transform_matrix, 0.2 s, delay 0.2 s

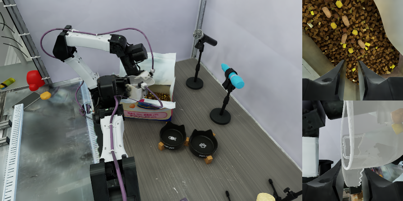R 84 117 315, 46 87 -19, 4 -23 -97, 27. L 187 202 154, 22 -35 -91, -83 -56 1, 17. Camera 8 -529 843, 24 65 -72, 94 -34 0
right matrix: 0.886 0.036 0.463 0.084 -0.443 -0.231 0.866 0.117 0.138 -0.972 -0.188 0.315; gripper: 0.027
left matrix: 0.511 -0.832 0.217 0.187 -0.757 -0.555 -0.345 0.202 0.407 0.013 -0.913 0.154; gripper: 0.017

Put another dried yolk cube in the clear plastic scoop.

right matrix: 0.886 0.036 0.463 0.084 -0.443 -0.229 0.867 0.117 0.137 -0.973 -0.187 0.315; gripper: 0.000
left matrix: 0.506 -0.836 0.212 0.183 -0.759 -0.549 -0.350 0.202 0.409 0.016 -0.912 0.146
